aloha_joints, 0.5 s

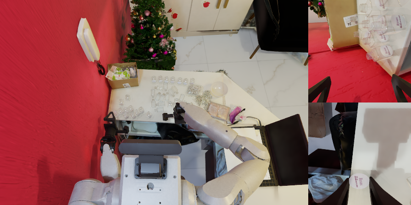R joints -37 -45 66 102 30 -46 79, 473 -144 12, -1 0 -100, 99 10 -1, 29. L joints -29 -10 10 -125 -94 -12 27, 444 260 100, 92 4 -39, -39 -1 -92, 90. Camera 20 -21 1372, 39 3 -92, 4 -100 -1
[-0.509, -0.182, 0.169, -2.175, -1.638, -0.207, 0.464, 1.00, -0.646, -0.786, 1.150, 1.777, 0.520, -0.801, 1.370, 0.32]

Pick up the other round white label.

[-0.509, -0.182, 0.169, -2.175, -1.638, -0.207, 0.464, 0.99, -0.756, -0.780, 1.174, 1.841, 0.537, -0.850, 1.509, 0.28]
